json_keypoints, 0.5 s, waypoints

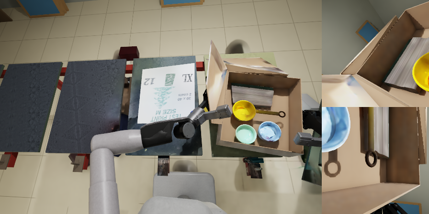R 445 -500 139, 82 28 -50, 54 -10 83, 0. L 530 -158 153, 75 -58 -31, -64 -50 -59, 69. Camera 158 -4 933, 37 12 -92, 3 -99 -12
{"right": {"points": [346.6, -534.6, 198.9, 439.4, -499.4, 130.7, 450.2, -501.4, 147.3]}, "left": {"points": [440.6, -87.8, 190.9, 502.2, -180.1, 127.2, 558.8, -135.7, 179.6]}}

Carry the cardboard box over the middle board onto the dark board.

{"right": {"points": [353.9, -439.7, 201.1, 442.3, -388.4, 137.5, 453.1, -389.9, 154.4]}, "left": {"points": [417.1, -21.7, 197.1, 478.2, -117.2, 137.2, 535.4, -70.6, 189.2]}}
